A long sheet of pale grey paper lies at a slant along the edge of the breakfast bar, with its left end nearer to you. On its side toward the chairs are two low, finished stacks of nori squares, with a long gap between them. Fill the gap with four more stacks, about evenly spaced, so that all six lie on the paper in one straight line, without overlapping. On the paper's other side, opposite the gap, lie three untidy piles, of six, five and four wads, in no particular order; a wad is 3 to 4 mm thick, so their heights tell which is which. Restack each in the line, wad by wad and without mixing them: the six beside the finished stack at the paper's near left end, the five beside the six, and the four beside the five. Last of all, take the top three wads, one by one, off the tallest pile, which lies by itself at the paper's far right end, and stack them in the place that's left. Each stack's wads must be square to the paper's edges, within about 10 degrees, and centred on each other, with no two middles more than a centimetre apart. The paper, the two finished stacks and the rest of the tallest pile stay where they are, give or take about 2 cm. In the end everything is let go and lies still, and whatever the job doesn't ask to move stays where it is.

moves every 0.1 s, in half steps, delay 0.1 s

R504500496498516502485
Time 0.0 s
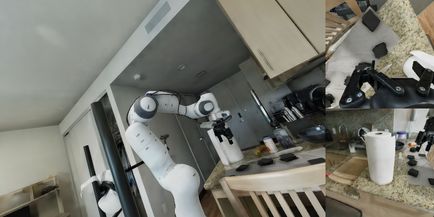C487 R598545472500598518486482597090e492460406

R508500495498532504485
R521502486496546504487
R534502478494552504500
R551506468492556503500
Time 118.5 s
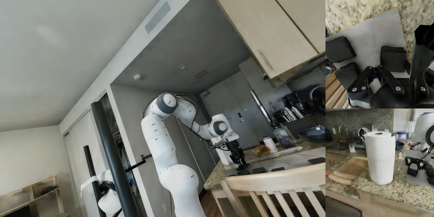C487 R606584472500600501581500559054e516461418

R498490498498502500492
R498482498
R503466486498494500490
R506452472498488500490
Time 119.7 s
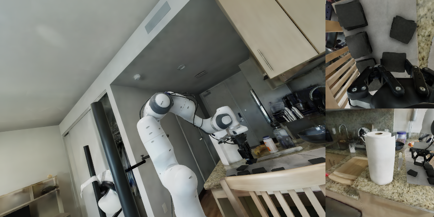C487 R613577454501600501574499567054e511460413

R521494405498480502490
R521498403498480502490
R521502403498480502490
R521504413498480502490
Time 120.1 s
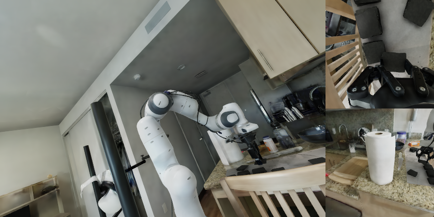C487 R617577440501600501569499572054e511460412

R518512425496480502490
R516518441496480502490
R516524451496482502490
R517524461496484500490
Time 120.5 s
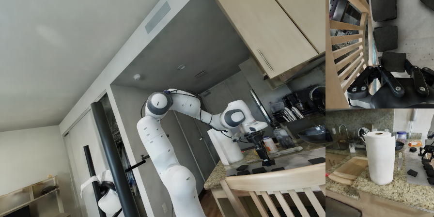C487 R618578430500600502564499577054e512460410

R516528469496484500490
R514528477496484500490
R513528483496482500490
R513528485496484500490
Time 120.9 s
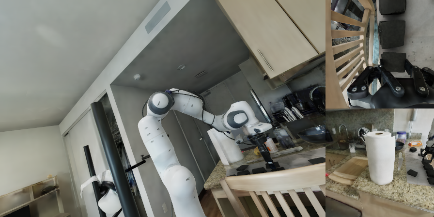C487 R619581427500600502560499580054e514461410

R513522485496486500490
R511522485496490500490
R511522487496492500490
R511518487496492500490
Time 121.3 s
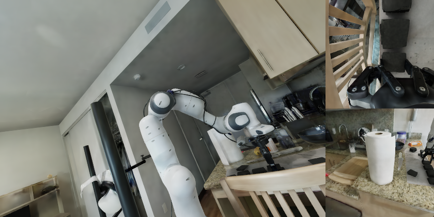C487 R619583427499600502557499582054e515461410

R511514487496492500490
R511510487496492498490
R511506487496494498490
R511506487496494500490
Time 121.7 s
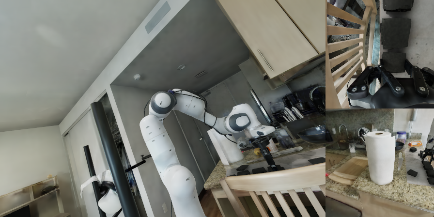C487 R619584427500600501557499582054e516461411

R509506491
R506504494
R506502500
R506498504
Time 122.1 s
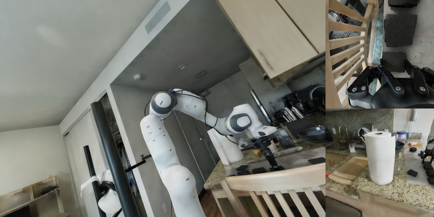C487 R620585425500600500555500584054e517461410

R506496506
R504496504
hold
hold
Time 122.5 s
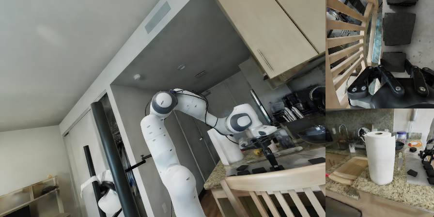C487 R621585425500600500554500584054e518461411

hold
hold
hold
R496500502
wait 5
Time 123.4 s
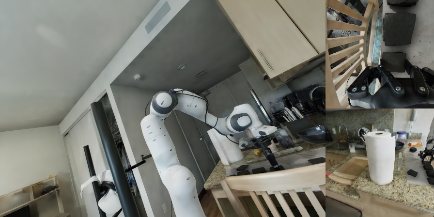C487 R621585425500600500554500584054e518461411

hold
R500498500500502500521
R500498500500502498521
R500490500500500498521
R500482500500500498511
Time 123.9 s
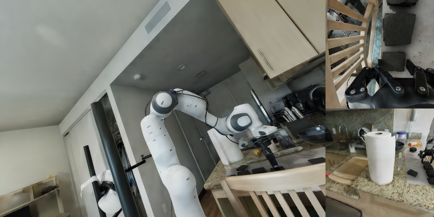C487 R621585425499600500555500584069e518461411

R495466516500510500500
R488452529500520500500
R478450554500526498500
R468456576500526498500
